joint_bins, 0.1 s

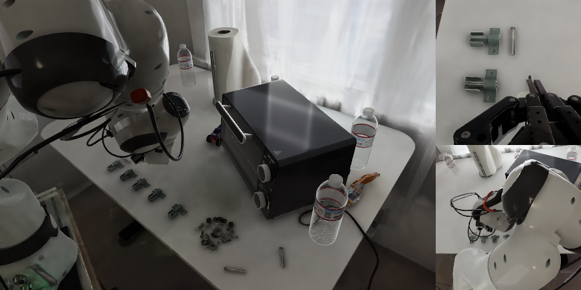R joints -56 44 60 -156 -5 168 75, 312 228 40, -21 60 -77, 94 35 1, 5. Camera 190 -541 647, 35 70 -62, 86 -51 -9

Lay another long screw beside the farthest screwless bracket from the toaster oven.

130 129 126 128 128 129 128 0
